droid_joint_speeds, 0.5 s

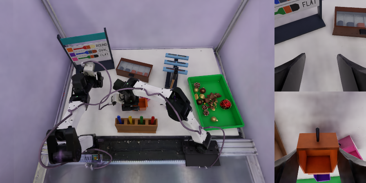R joints 58 132 114 -68 1 -36, 249 61 67, 4 7 -100, 100 7 4, 66. L joints 4 68 36 13 15 5, 379 291 194, 93 -19 -30, -20 -98 0, 64. Camera -157 29 973, 48 2 -88, 0 -100 -3

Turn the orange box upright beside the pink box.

[0.00, 0.02, -0.08, 0.11, 0.00, -0.01, 0.71, 0.00, 0.00, 0.00, 0.00, 0.00, 0.00, 0.26]
